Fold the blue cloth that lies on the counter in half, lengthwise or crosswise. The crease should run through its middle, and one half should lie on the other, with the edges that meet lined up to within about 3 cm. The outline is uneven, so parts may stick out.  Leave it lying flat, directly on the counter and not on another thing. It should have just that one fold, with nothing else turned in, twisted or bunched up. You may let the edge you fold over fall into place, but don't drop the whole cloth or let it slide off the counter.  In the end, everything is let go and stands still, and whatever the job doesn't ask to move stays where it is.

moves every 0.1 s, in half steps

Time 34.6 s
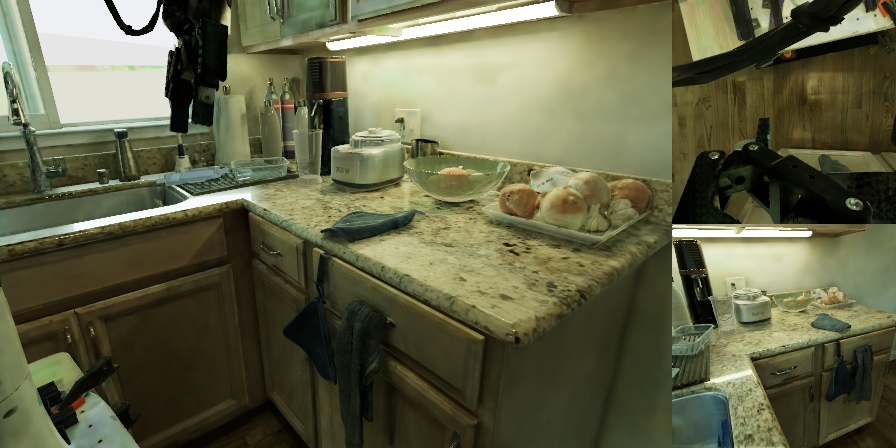C520 R456514366489596473441515579087e377447304

R510506527501498496460
R522514555504496493460
R532520582505494489460
R526518574504496491460
R526516580504498491460
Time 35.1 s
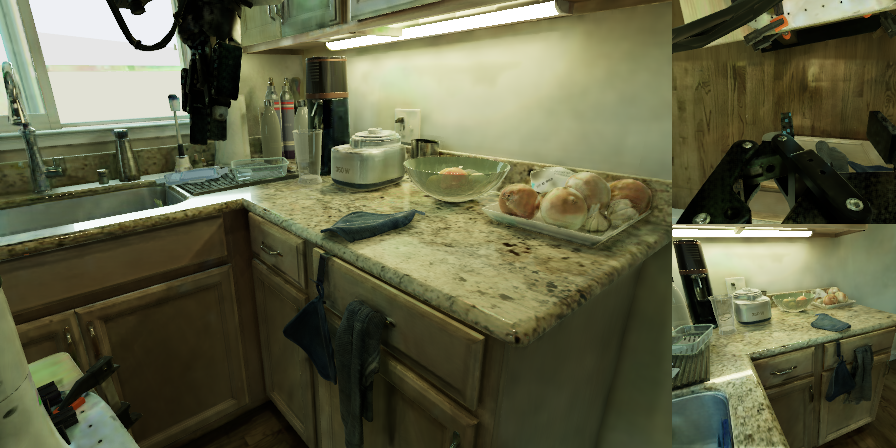C520 R460517373494596474439517577054e380445307

R529516587506498491468
R534516599507498489477
R526512582506498491486
R527514585506498491495
R530514589507498489500
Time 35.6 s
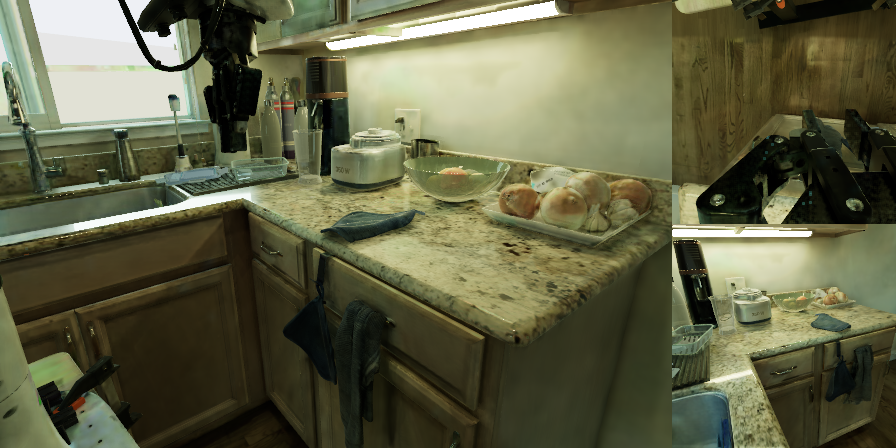C520 R465521386501597477437519576026e385443313

R534516599507498487500
R527512578504498491500
R528516581504498491500
R534518584505498489500
R539520594505496487500
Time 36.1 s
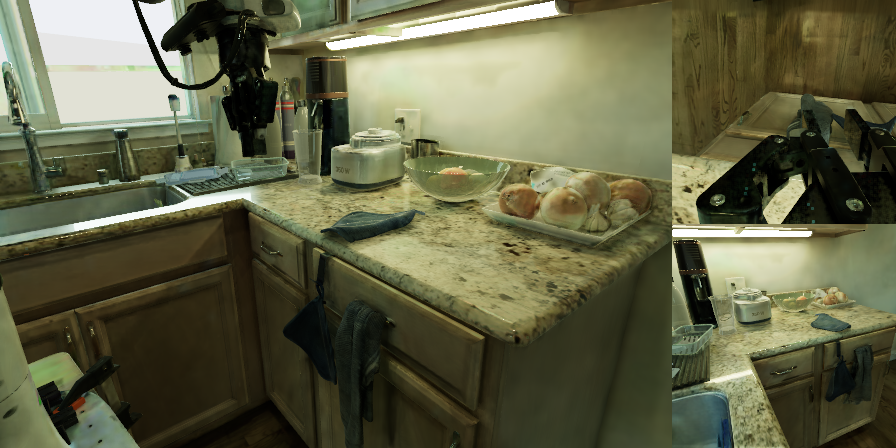C520 R468525399506598480437519575026e391441319

R533514576503498488500
R535516578503496488500
R538518583503496486500
R542520592504496484500
R533516576503498486500
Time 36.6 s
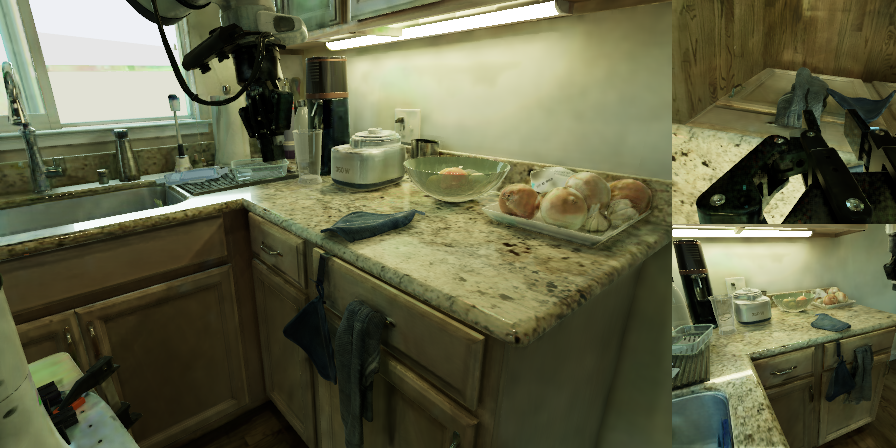C520 R474529413513598483435522573026e398439327

R534518580503498486500
R537520585505496487500
R541522594506496485500
R533518576505496489500
R532522580505496489500
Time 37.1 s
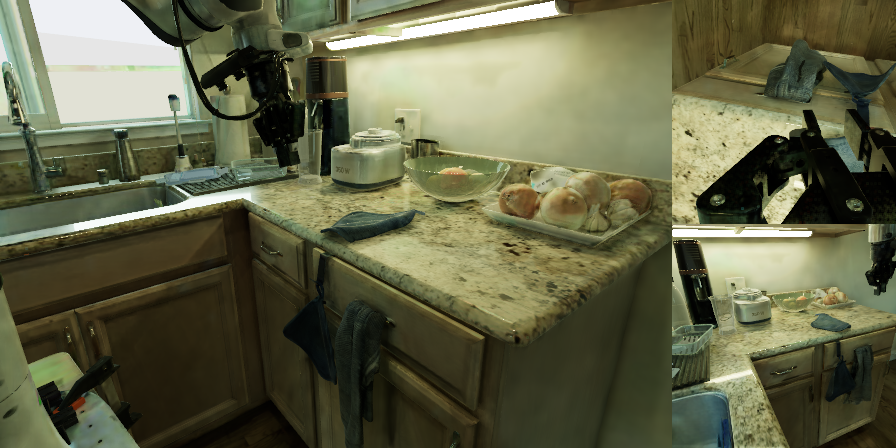C520 R479534426520597486434524572026e405440335

R535522584505496487500
R539524594506496485500
R531520577505498489500
R532522582505498489500
R537524587505496487500
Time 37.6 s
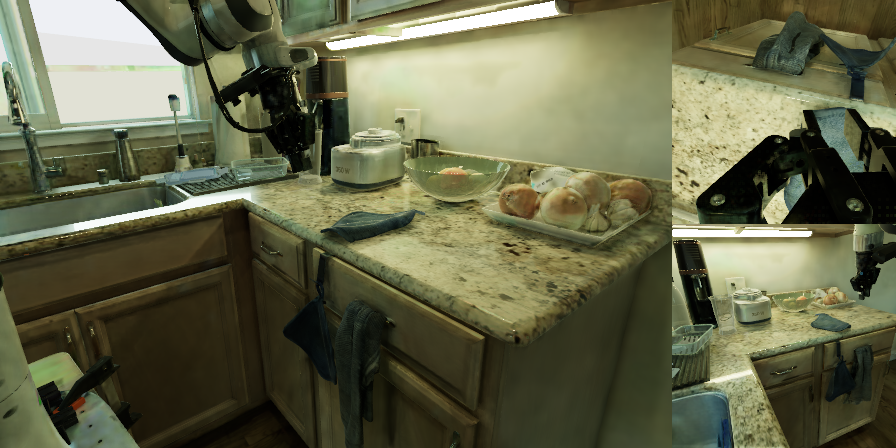C520 R484539438527596489434527570026e413441343

R541526596508496485500
R531522579507496489500
R532526582507498489500
R535526586505496487500
R539528596508496485500
